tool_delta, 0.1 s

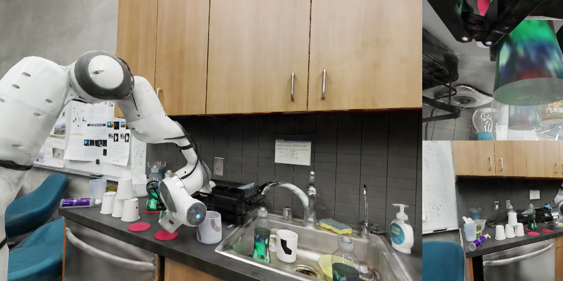R -183 288 920, -44 19 88, -90 -1 -44, 62. Camera 499, 0 0 100, 100 -4 0

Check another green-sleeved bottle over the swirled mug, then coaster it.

R496490511499497501469
